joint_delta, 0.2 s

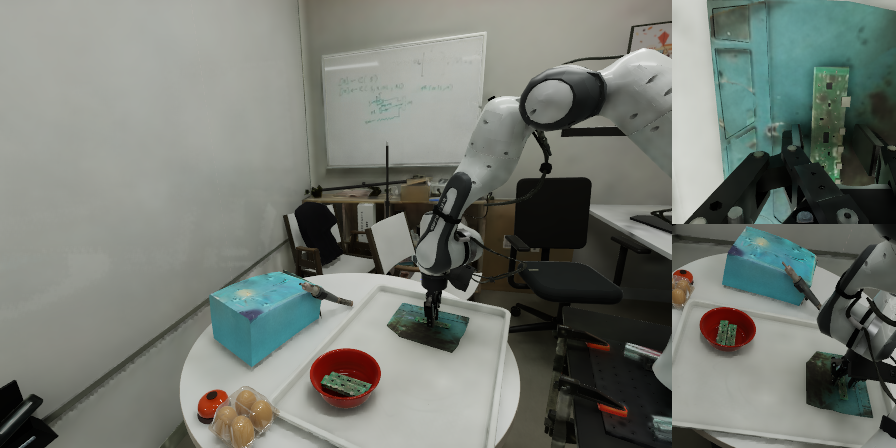R joints -5 43 -9 -121 21 163 -31, 523 -155 22, 0 0 -100, -2 100 0, 44. Camera 302 740 590, 50 -82 -27, -86 -51 -5

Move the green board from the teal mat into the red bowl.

R500500500500500500499496
